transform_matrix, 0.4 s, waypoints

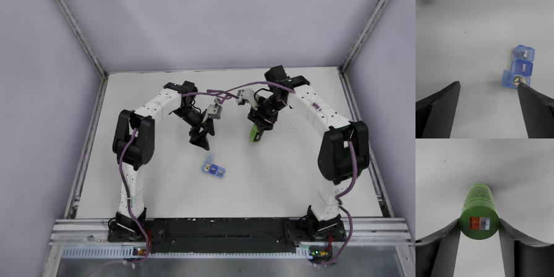R 365 -140 126, 13 46 -88, 97 -24 2, 48. L 320 45 87, -33 -74 -59, -94 21 27, 76. Camera -170 15 955, 49 4 -87, 0 -100 -4
right matrix: 0.206 0.970 0.133 0.365 0.853 -0.244 0.461 -0.140 0.479 0.018 -0.877 0.126; gripper: 0.048
left matrix: 0.080 -0.940 -0.332 0.320 -0.644 0.206 -0.737 0.045 0.761 0.273 -0.589 0.087; gripper: 0.076

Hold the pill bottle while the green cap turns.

right matrix: 0.243 0.964 0.109 0.361 0.876 -0.267 0.401 -0.145 0.416 -0.002 -0.910 0.107; gripper: 0.005
left matrix: 0.153 -0.902 -0.403 0.309 -0.637 0.221 -0.738 0.049 0.755 0.370 -0.541 0.091
